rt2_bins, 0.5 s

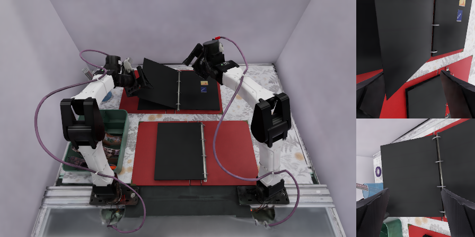R 539 -27 217, 80 34 -50, -11 -73 -67, 77. L 471 200 135, 50 -53 -69, 0 -79 61, 80. Camera -128 21 852, 52 2 -86, 0 -100 -2

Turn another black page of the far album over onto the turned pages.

0 123 62 67 59 179 146 7 134 164 88 161 142 119 34
